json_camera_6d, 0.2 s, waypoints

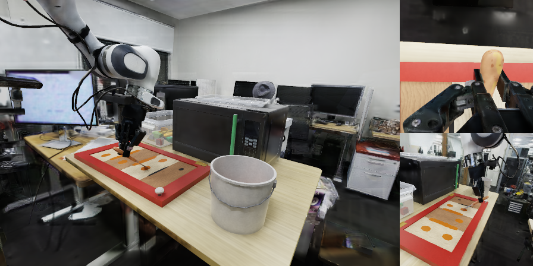R -249 64 633, -24 97 -2, -82 -19 54, 23. Camera 354, 5 -96 -27
{"arm": {"position": [-0.249, 0.064, 0.633], "rotation": [-0.517, -0.146, -0.843, -0.821, -0.193, 0.537], "gripper": 0.023}}

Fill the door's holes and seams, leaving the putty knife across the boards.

{"arm": {"position": [-0.261, 0.068, 0.615], "rotation": [-0.519, -0.142, -0.843, -0.820, -0.193, 0.538], "gripper": 0.000}}
